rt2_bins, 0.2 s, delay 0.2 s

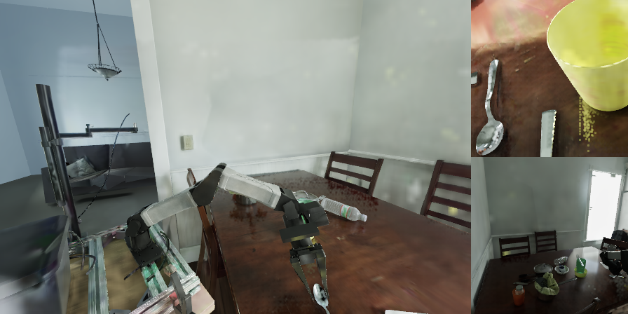R 256 -522 50, -56 -64 -53, -58 76 -30, 34. Camera -122 -618 482, 70 69 -20, 70 -72 -4

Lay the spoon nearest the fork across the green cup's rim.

0 126 126 125 128 128 128 136
